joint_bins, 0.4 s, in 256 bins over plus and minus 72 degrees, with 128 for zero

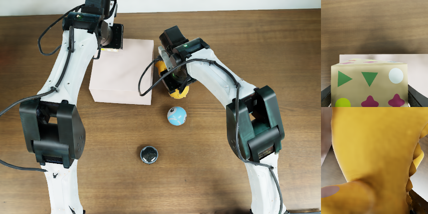R joints 26 131 106 -55 0 -2, 439 -40 50, 17 9 -98, 44 -90 -1, 54. L joints -11 126 117 -51 -2 -4, 543 161 157, 49 -5 -87, -10 -100 1, 56. Camera 21 36 895, 37 -3 -93, -4 -100 1

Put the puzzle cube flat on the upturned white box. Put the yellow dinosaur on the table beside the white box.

128 127 127 129 128 128 225 128 128 127 128 128 128 219
